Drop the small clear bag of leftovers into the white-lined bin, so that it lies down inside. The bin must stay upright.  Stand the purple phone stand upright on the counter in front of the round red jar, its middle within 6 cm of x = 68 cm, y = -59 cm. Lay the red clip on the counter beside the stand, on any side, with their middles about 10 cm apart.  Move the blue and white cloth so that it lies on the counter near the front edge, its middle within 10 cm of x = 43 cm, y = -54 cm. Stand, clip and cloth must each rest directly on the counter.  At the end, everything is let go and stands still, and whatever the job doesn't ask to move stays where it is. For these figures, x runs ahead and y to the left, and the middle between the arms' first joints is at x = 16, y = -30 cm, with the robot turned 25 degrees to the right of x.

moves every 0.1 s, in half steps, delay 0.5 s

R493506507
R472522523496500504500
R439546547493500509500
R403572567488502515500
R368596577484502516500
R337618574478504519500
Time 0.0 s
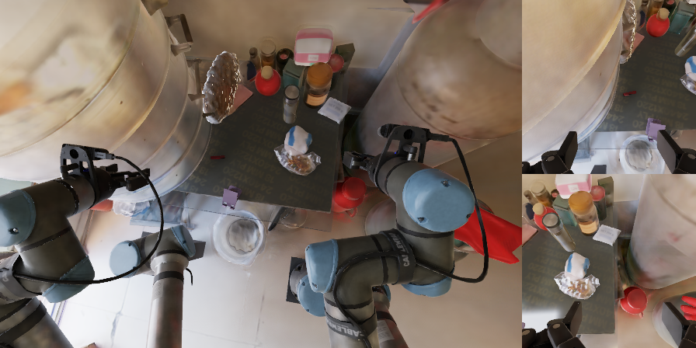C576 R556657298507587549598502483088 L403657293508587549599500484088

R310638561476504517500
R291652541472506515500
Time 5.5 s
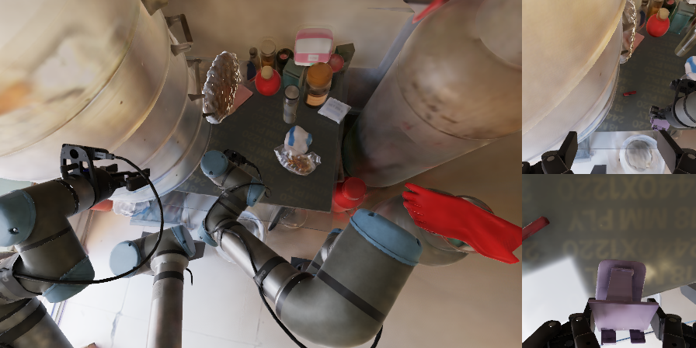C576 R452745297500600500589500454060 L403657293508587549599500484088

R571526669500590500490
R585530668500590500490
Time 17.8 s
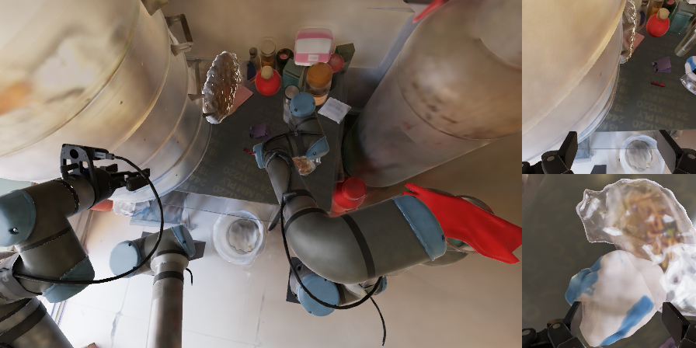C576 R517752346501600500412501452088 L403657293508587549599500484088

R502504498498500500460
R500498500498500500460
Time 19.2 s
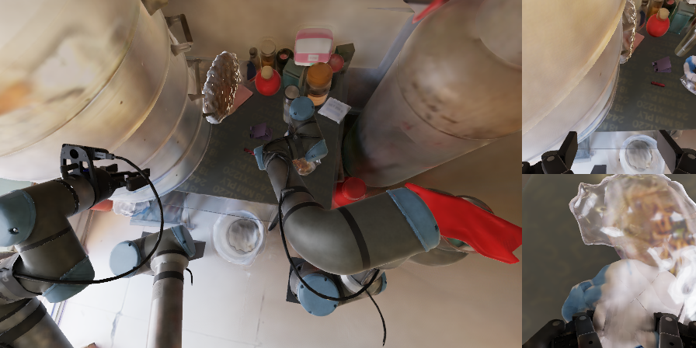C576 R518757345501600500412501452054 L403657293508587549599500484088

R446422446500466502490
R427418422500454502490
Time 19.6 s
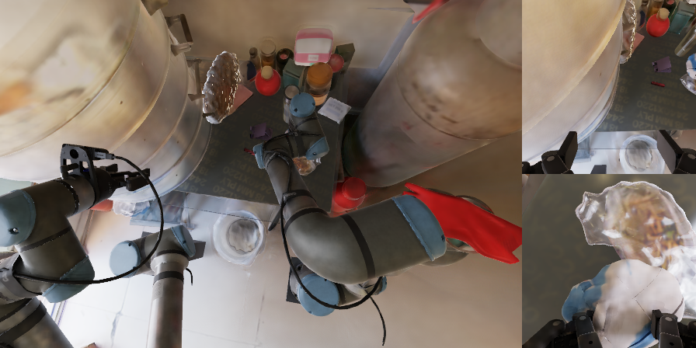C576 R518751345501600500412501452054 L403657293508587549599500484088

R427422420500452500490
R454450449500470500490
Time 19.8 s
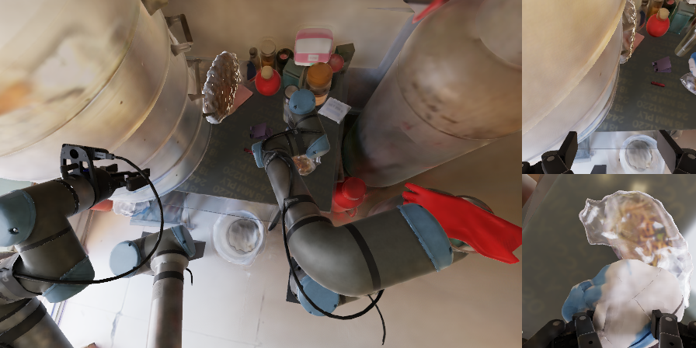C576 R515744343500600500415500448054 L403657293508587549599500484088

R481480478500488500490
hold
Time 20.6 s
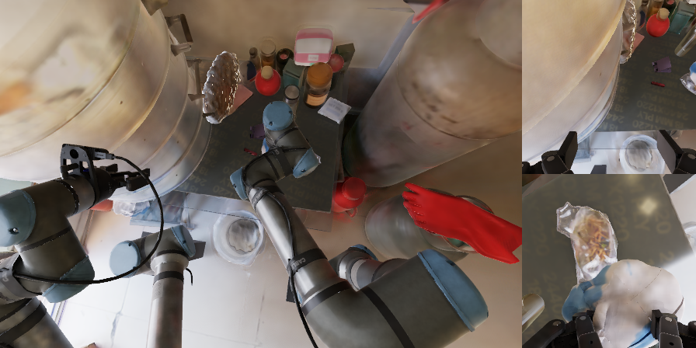C576 R498725324500600500440500420054 L403657293508587549599500484088

R415636391500452500490
R449594417500466500490
R477544458500482500490
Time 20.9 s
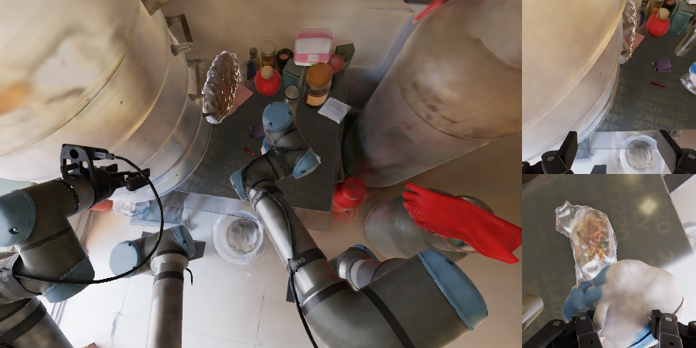C576 R496727323500600500442500418054 L403657293508587549599500484088

R495510491
hold
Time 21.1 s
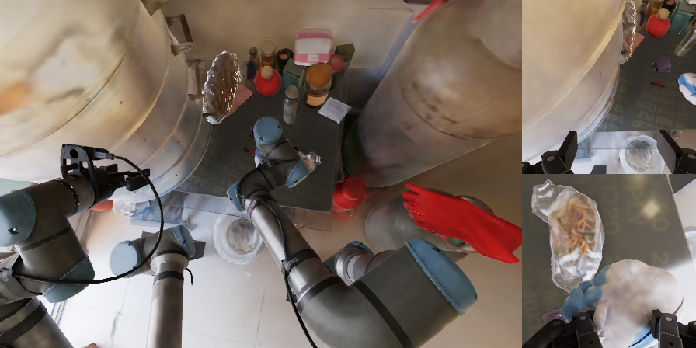C576 R490735318500600500449500414054 L403657293508587549599500484088

hold
hold
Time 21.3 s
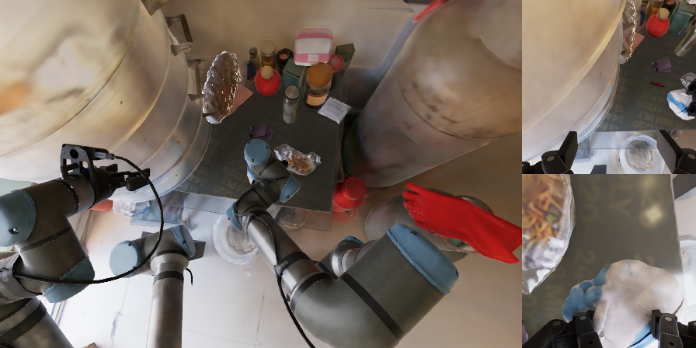C576 R481750306500600500467500406054 L403657293508587549599500484088

hold
R498508500
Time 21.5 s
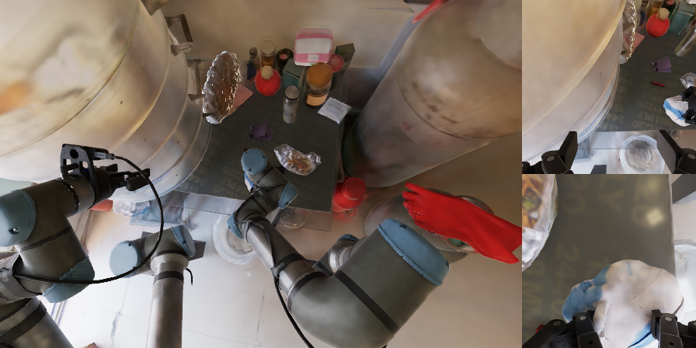C576 R479754303500600500471500404054 L403657293508587549599500484088

R496518500498502500490
R496522500
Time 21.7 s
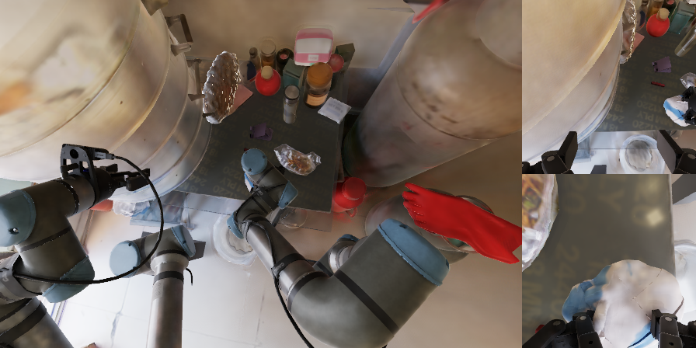C576 R479754303500600500471500404054 L403657293508587549599500484088

R500520498
R500508500500500500534
R502506498500500500534
R502502498500500500534
R502502498500500500527
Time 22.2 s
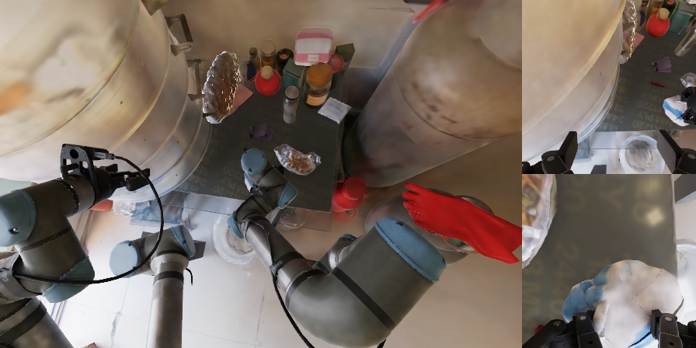C576 R479756303500600500471500404054 L403657293508587549599500484088

R502480500500500498514
R502458500
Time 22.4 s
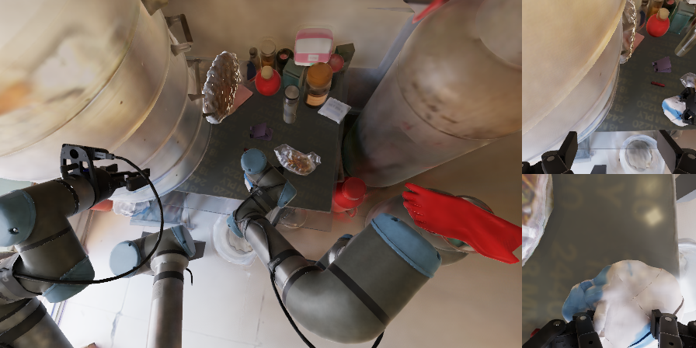C576 R479757303500600500471500404054 L403657293508587549599500484088

R500426502
R498414502
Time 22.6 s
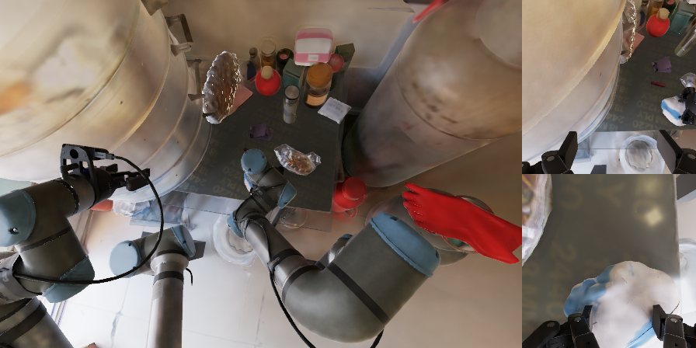C576 R479757303500600500471500404061 L403657293508587549599500484088

R532410519500506502500
R568416535500514502500
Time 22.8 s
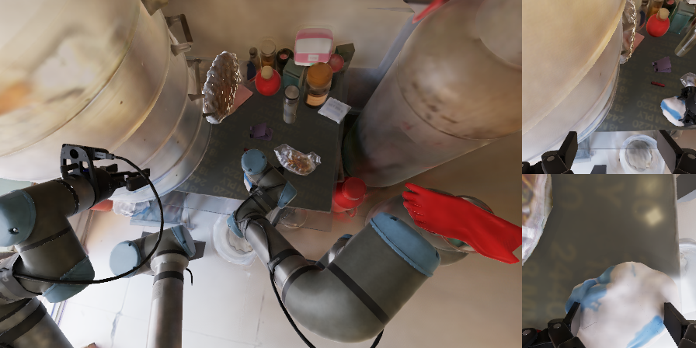C576 R479757303500600500471500404087 L403657293508587549599500484088

R560446530500512502500
R524476513
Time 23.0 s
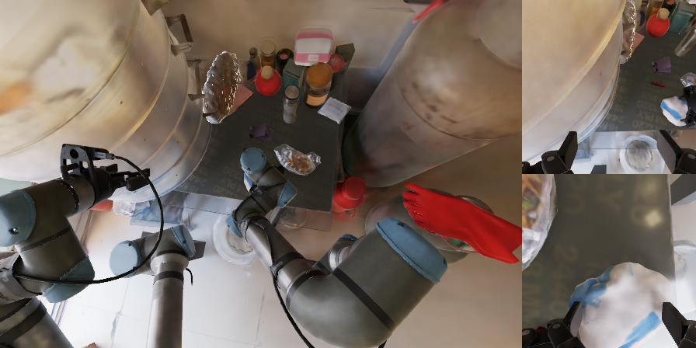C576 R479753303501600499471499404088 L403657293508587549599500484088

hold
hold
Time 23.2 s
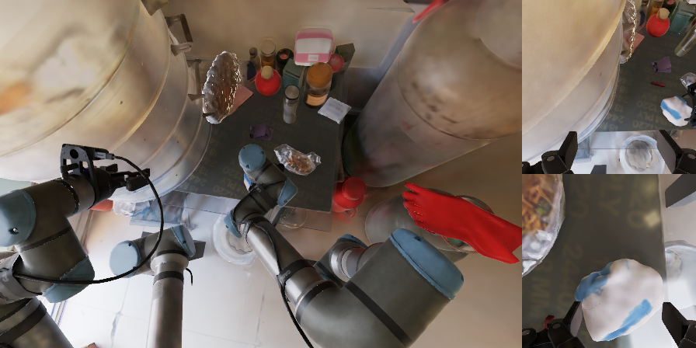C576 R480745303501600499471499404088 L403657293508587549599500484088

hold
R530512521
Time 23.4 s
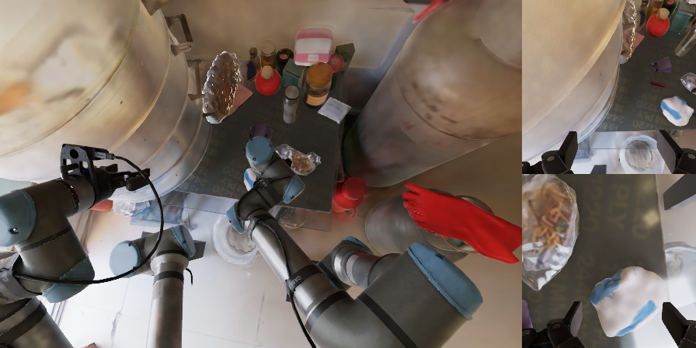C576 R486738306500600499466499406088 L403657293508587549599500484088

R607542561
R683570586
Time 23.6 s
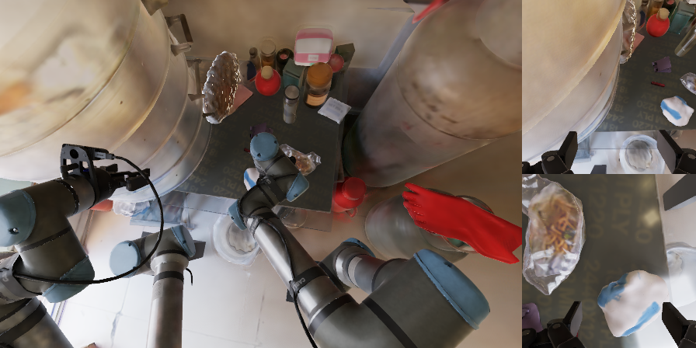C576 R488737307500600499465499406088 L403657293508587549599500484088

R677566573
R598536533
R527508509
hold
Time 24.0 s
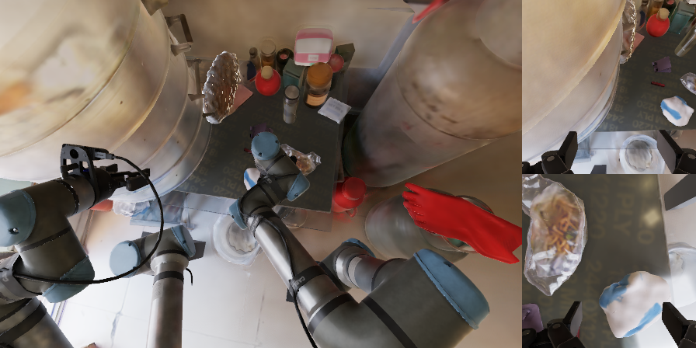C576 R491738309500600499465499406088 L403657293508587549599500484088

hold
hold
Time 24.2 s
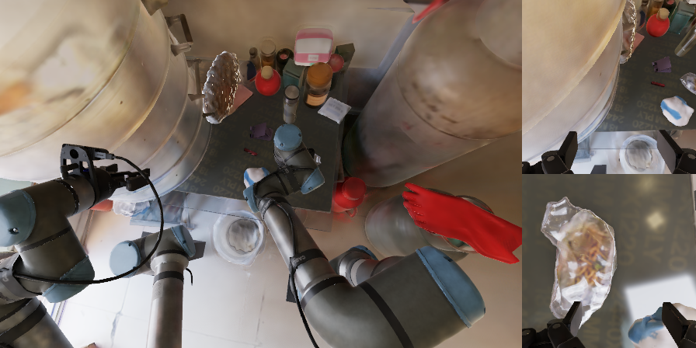C576 R508745317500600499465499406088 L403657293508587549599500484088

R498508504502504500500
R497518506504510500500
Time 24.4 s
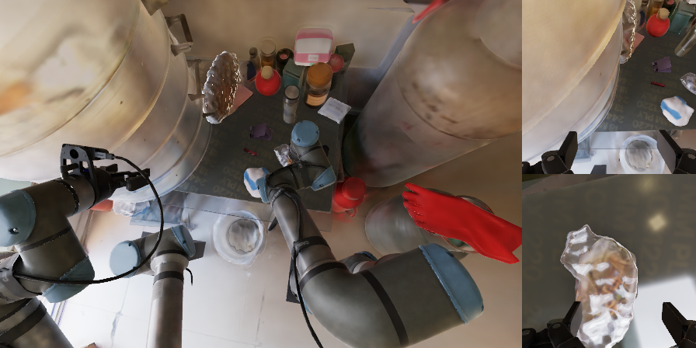C576 R516747320500600499465499406088 L403657293508587549599500484088

R498530504504510498500
R500534498
R502536496
R502528498
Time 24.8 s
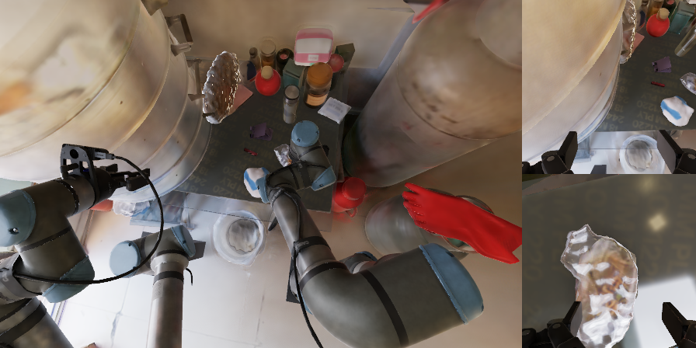C576 R516747320500600499465499406088 L403657293508587549599500484088

R502528498
R502530498
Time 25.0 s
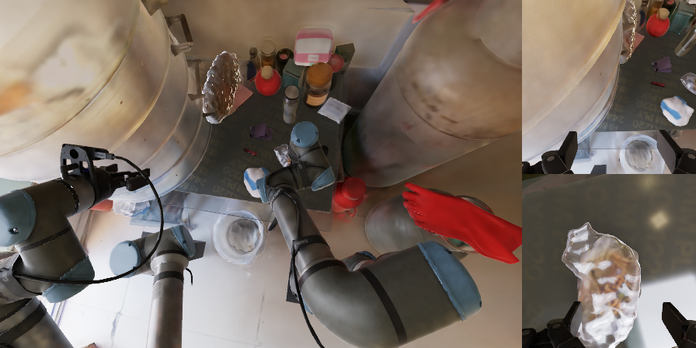C576 R516749321500600501462501407088 L403657293508587549599500484088

R502536496
R502528496
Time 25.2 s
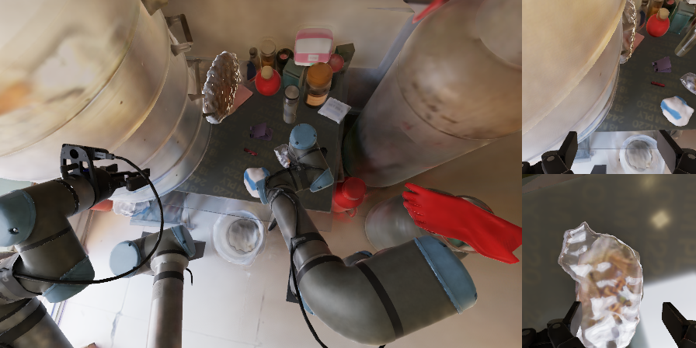C576 R516752321501600501461502408088 L403657293508587549599500484088

R502524498
R502520498
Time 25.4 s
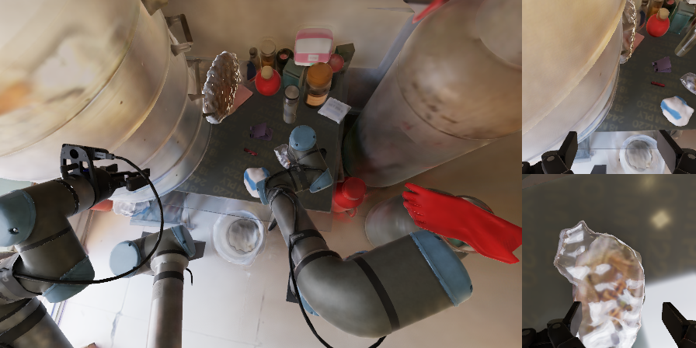C576 R516754321501600501461502408088 L403657293508587549599500484088

R502516498498500500460
R502508496498500500460
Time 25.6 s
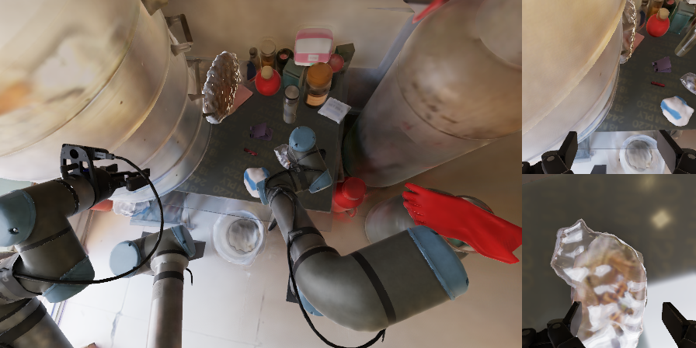C576 R516757321501600501461502408088 L403657293508587549599500484088

R502504496498500500460
R500500500500500500460
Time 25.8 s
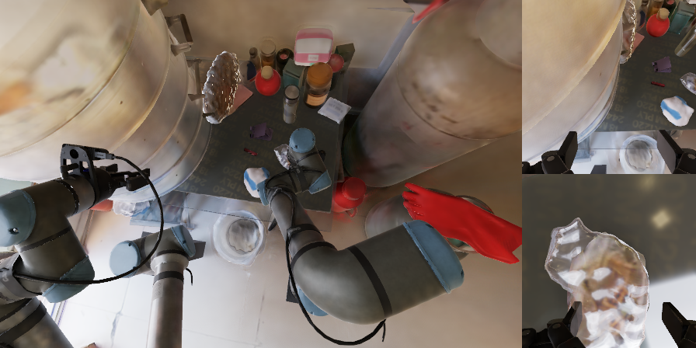C576 R516759321501600501461502408088 L403657293508587549599500484088

R500500500500500500460
R500500500500500500460
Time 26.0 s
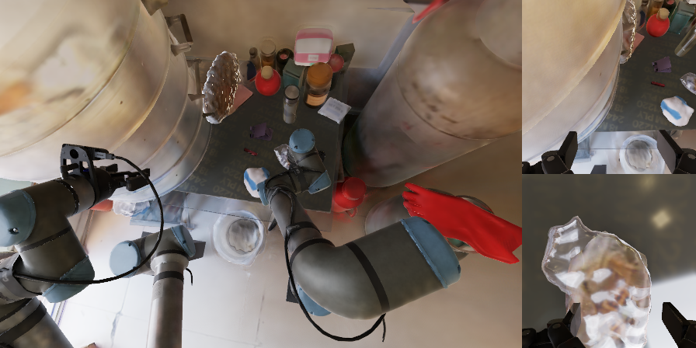C576 R516760321501600501461502408087 L403657293508587549599500484088

R502496496500500500460
R500498500500500500460
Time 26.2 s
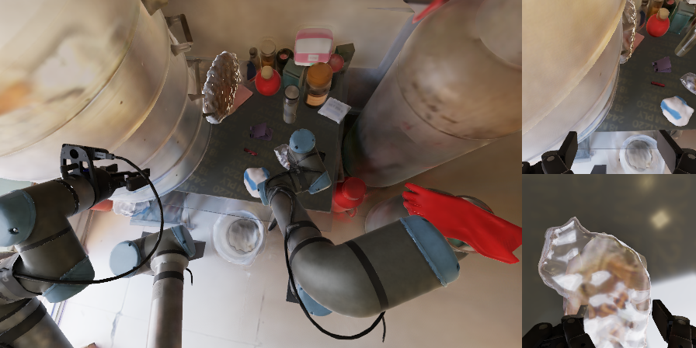C576 R516761320500600501461501408062 L403657293508587549599500484088

R502476498500500500460
R502460498
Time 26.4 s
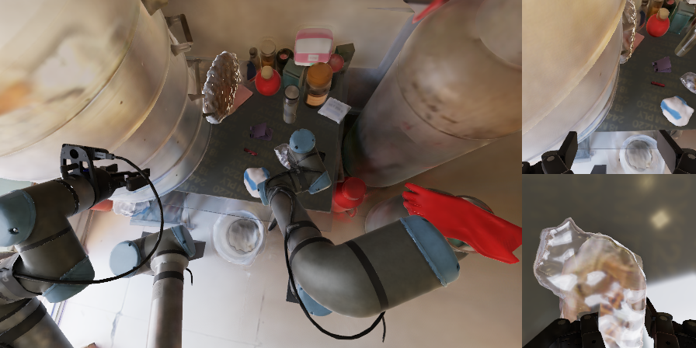C576 R516761321500600501461501408044 L403657293508587549599500484088

R500422500
R498402500
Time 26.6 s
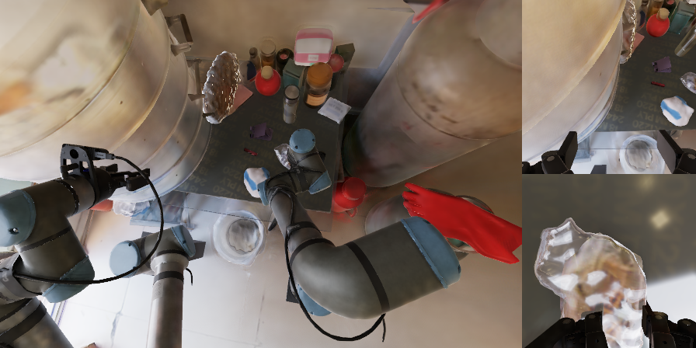C576 R516760320500600501461501408040 L403657293508587549599500484088

R474398469489488505490
R449410439477478509490
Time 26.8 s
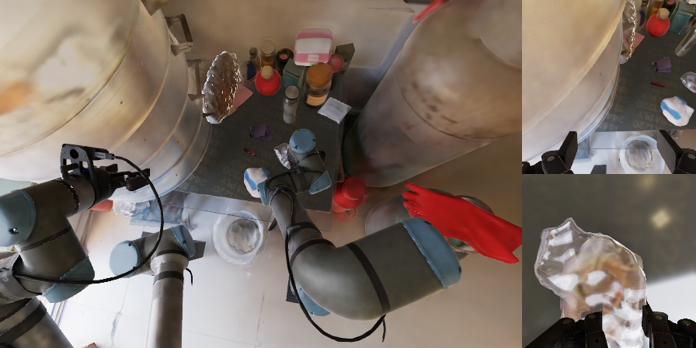C576 R516760321500600501461501408041 L403657293508587549599500484088

R430420415469468513490
R430420415469470513490
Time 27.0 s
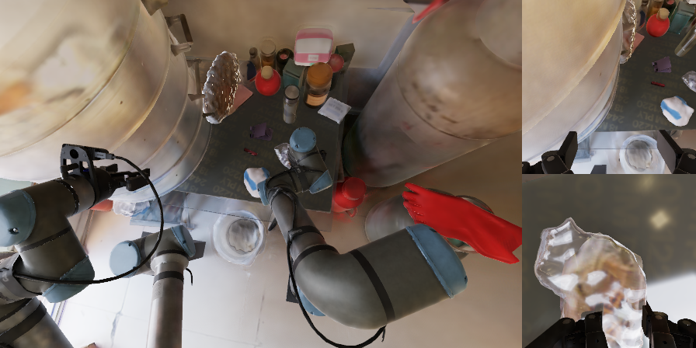C576 R516756320500600501461501408041 L403657293508587549599500484088

R430420415469468513490
R430418415467470512490
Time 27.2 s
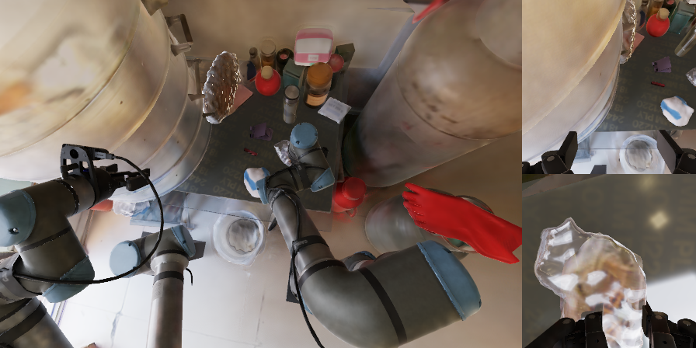C576 R516749320500600501461501408040 L403657293508587549599500484088

R430418415469468511490
R432418415469470513490
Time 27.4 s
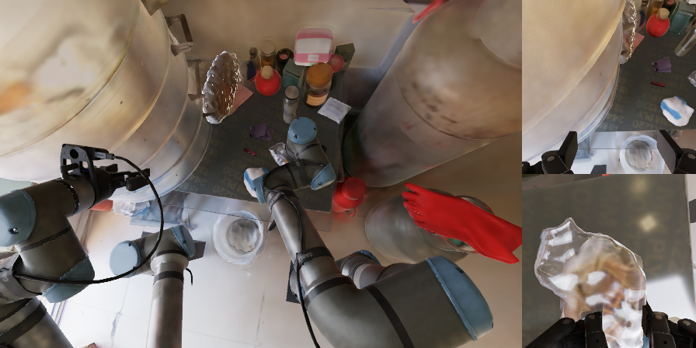C576 R512741315498600494467494406041 L403657293508587549599500484088

R456448447481480508490
R481478478491492505490
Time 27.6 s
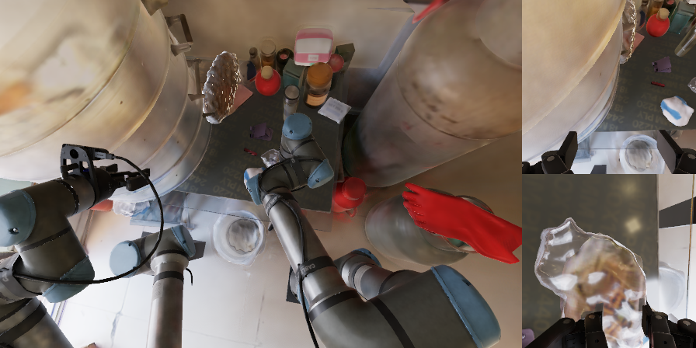C576 R504732305494598481479480404041 L403657293508587549599500484088

hold
hold
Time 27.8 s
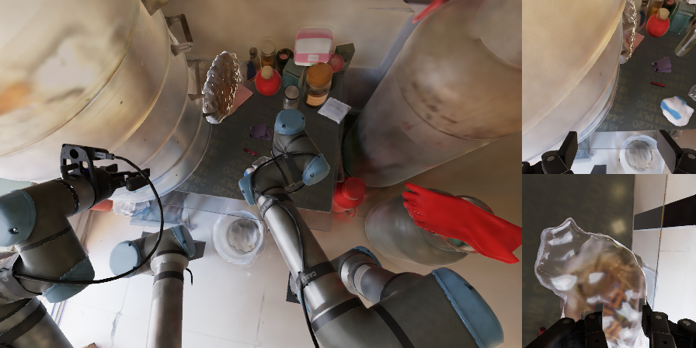C576 R498724297493595470489470405040 L403657293508587549599500484088

hold
hold
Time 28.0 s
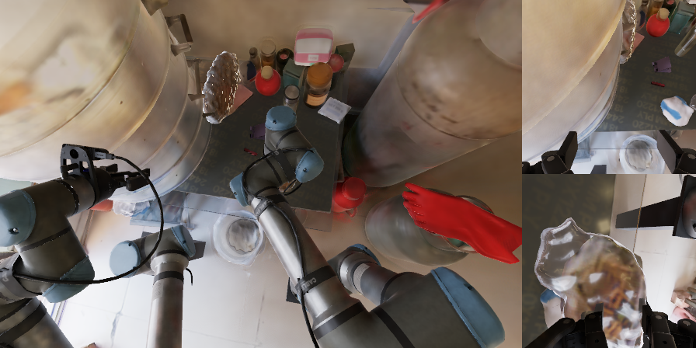C576 R492718290493592461499461408040 L403657293508587549599500484088

R488506497
R454526485
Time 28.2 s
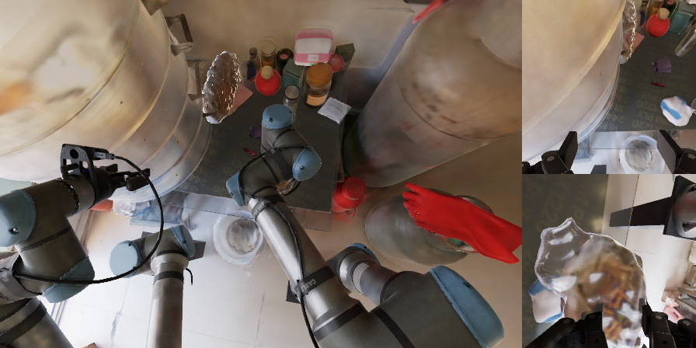C576 R491716288492591459502459409040 L403657293508587549599500484088

R409552462502500500490
R373578430
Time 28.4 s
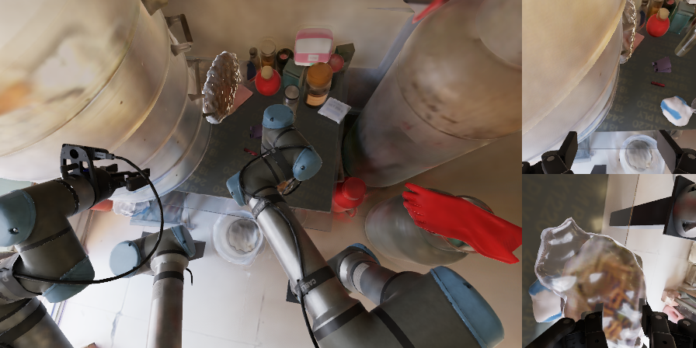C576 R491716289492591459502459409040 L403657293508587549599500484088

R354592397500498500490
R351598368498496502490
R364596342496496502490
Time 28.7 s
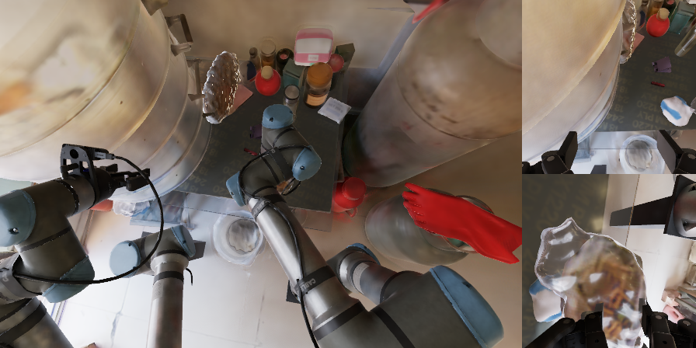C576 R490717288492591459502459409040 L403657293508587549599500484088

R388588327492496503490
R418576324490496501490
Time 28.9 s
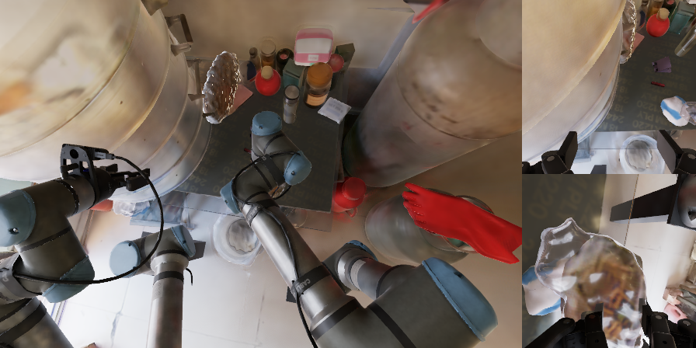C576 R481722285492591460502460408040 L403657293508587549599500484088

R448562341490496499490
R472546372494496499490
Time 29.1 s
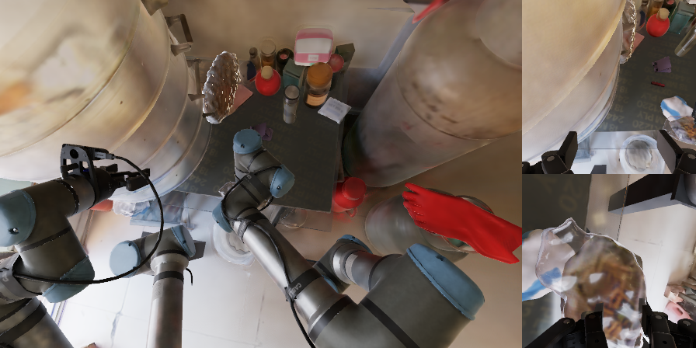C576 R467730275492591460502460408040 L403657293508587549599500484088

R489528419
R498512462
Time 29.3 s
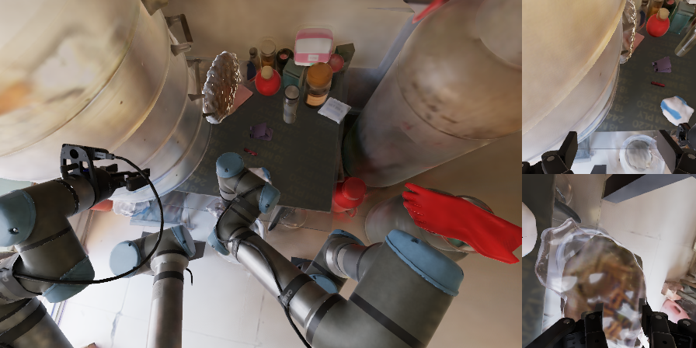C576 R454738261491591459504459409040 L403657293508587549599500484088

R503504490
hold
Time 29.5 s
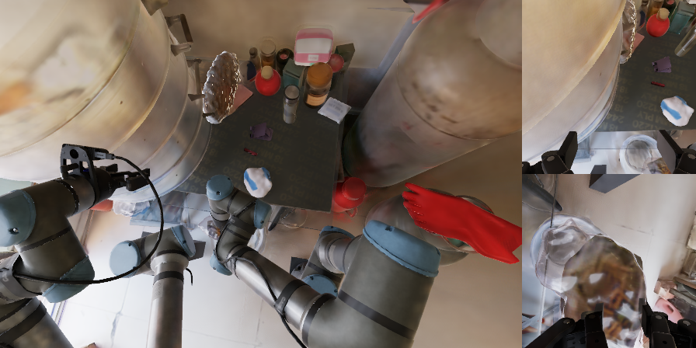C576 R447745245491589456506457410040 L403657293508587549599500484088

hold
hold
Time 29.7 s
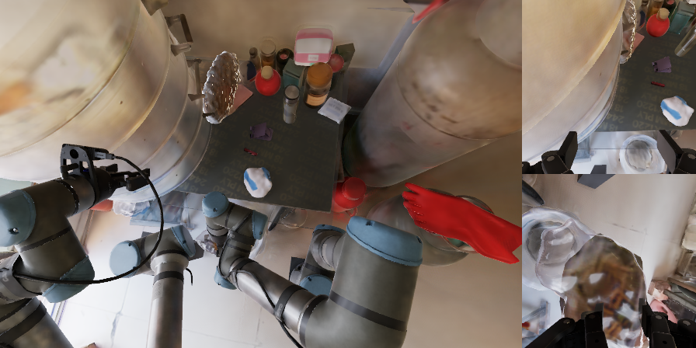C576 R444749234492589454507455411040 L403657293508587549599500484088

hold
hold
